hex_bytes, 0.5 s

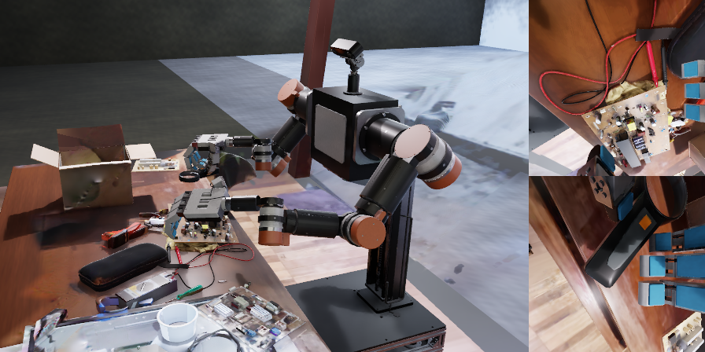R -261 733 2065, -4 100 0, 75 3 -66, 23, tips -100 -63 138, -103 -116 138, -63 -111 120, -36 -123 114. L -177 705 1539, 20 87 46, -93 32 -19, 124, tips -103 41 146, -145 186 137, -116 205 135, -85 217 135. Base. Head 0 40. Camera 838, 0 34 94, 100 0 0

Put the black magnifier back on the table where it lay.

A6B65584F7B285C9F9D938008008008008008008008008008008008008008008008008008002468008008008008008008008008008008008008037FF7F5800800
